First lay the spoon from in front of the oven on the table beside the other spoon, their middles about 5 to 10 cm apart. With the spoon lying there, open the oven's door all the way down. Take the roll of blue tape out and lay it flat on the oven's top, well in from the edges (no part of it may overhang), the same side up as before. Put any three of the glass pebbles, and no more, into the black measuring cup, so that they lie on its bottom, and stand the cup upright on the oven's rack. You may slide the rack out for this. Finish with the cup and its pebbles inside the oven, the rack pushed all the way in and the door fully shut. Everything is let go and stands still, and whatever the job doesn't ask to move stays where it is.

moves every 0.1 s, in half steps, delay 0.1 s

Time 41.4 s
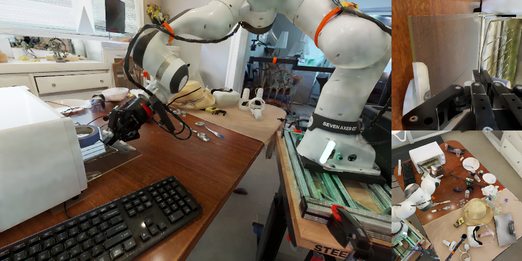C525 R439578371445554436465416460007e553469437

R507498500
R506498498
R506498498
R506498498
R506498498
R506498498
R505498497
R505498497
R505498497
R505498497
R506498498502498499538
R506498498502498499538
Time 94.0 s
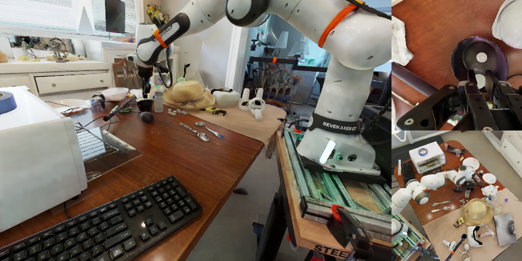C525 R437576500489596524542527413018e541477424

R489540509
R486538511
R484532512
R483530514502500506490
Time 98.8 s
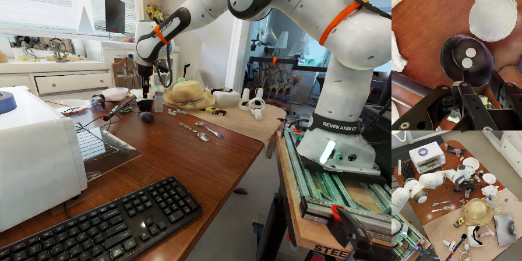C525 R439574494490597522527524407030e541471422

R555500434491554501500
R554498439492554503500
R554498451493554504500
R554500458493554504500
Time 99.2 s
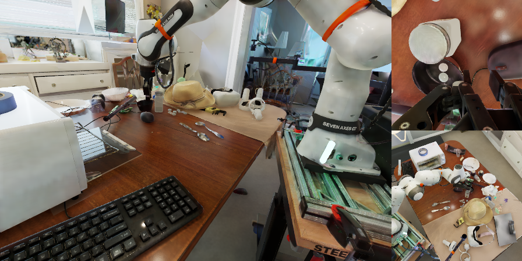C525 R446575484496598518501518402030e543463416

R554502470493554504500
R553504478494554506500
R553508490494554506500
R554510499495554508500
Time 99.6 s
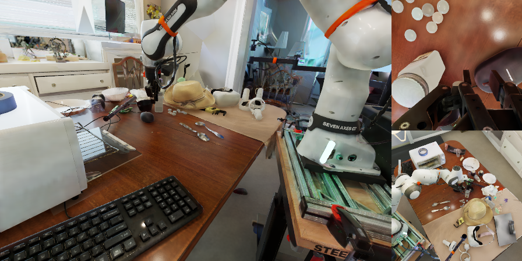C525 R455576478501599512474512404030e545457414

R553512509497554507500
R553514516497554507500
R554516525495554508500
R553518530495554508500
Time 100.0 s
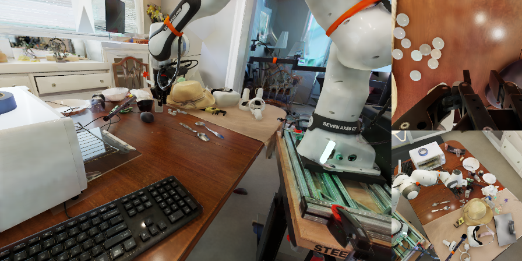C525 R465579478503600507448508415030e547454413

R550518534495550508500
R543516534497546507500
R532512532499538506500
R516506525502526506500
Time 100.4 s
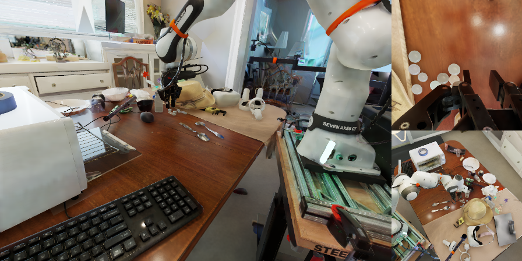C525 R475582481503600502429504430030e549452415

R507504522502520506500
R504502521502518506500
R502502522502518506500
R505502526503516505500
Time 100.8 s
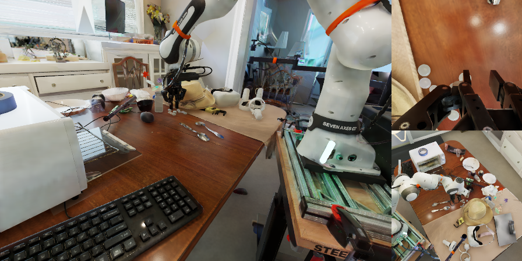C525 R479584482503600499421502438030e550452416

R503502527503516505500
R502502525503516505500
R502502525503516505500
R498500523504510507500
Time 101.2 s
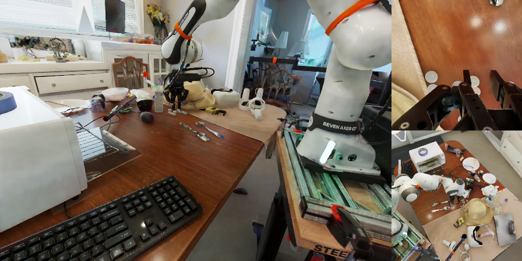C525 R481585483503600498417501444030e550452417

R492498521506506506500
R489496519506504506500
R487494518505502504500
R485494517505502504500
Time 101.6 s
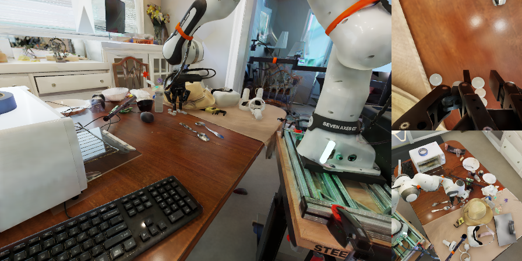C525 R483585484502600498415501447030e550452417

R485496517505502504500
R486496516505500504500
R491498513
R494500509
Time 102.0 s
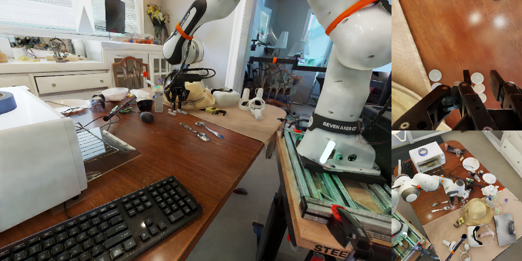C525 R481585485501600499415500448030e551451417

R496502505
R497502502
R497502502
R497502502
R497502502
hold
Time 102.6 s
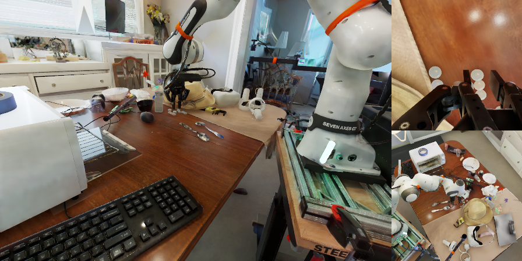C525 R481584486500600500415500448030e551451417

R498504501
R500504500
R501504502
R501504502
R501504502
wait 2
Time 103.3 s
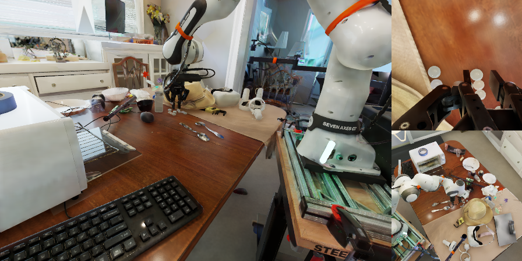C525 R481584486500600500415500448030e551452417

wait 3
R498508501500504500500
R497520499500508500500
R493532500500512500500
R490538499500516500500
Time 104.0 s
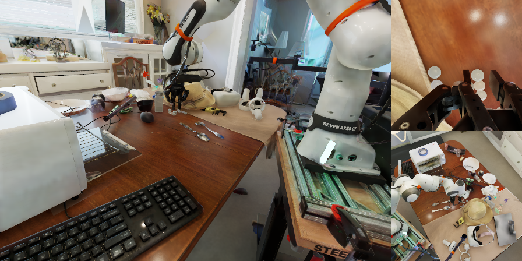C525 R481586486500600500415500448030e550453418

R488538500501516502500
R487528501499514503500
R488524503499510503500
R486518504500508504500
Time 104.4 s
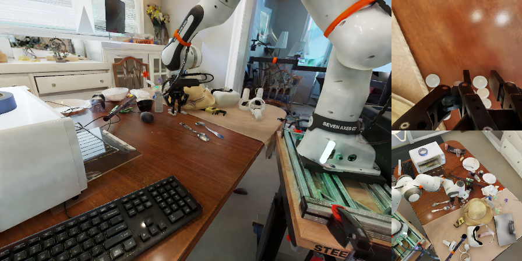C525 R481591486502600500412502452030e548456419

R488518503500506504500
R488516503500506504500
R488518503500506504500
R487518506499506506500
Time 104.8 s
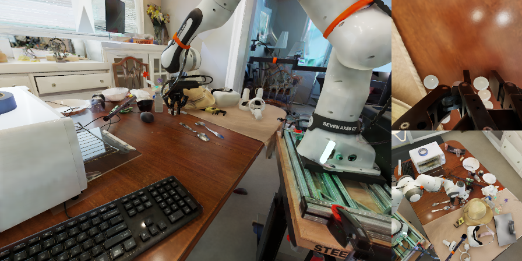C525 R480593486502600500412502452030e547458419

R489514505499506506500
R489510505499506506500
R489506502500506504500
R492506498500506504500
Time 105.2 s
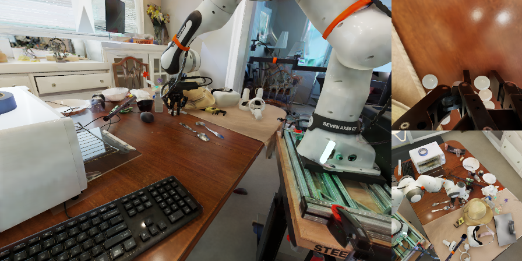C525 R480594487502600500412502452030e547459420

R492506498500506504500
R493506497500506504500
R495506496
R498504497
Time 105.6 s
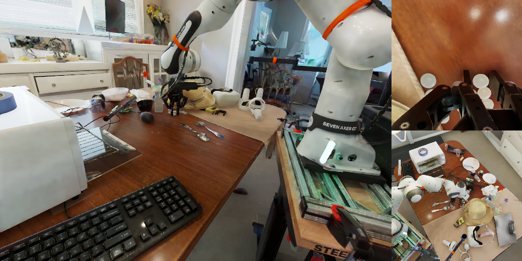C525 R479594488500600500411500454030e547459420

R500504496
R501504497
R502504496
R502504496
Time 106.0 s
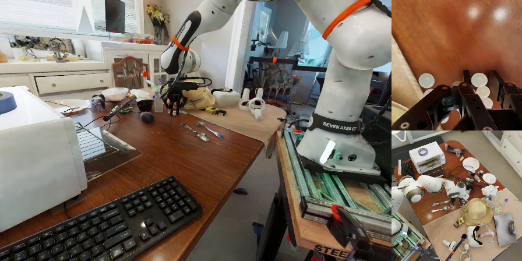C525 R478594488499600500411500455030e547459420

R502504496
R502504496
R504504495
R504504495
R505502497499500498470
R505500497499500498470
R505500497499500498473
R506498494499500498481
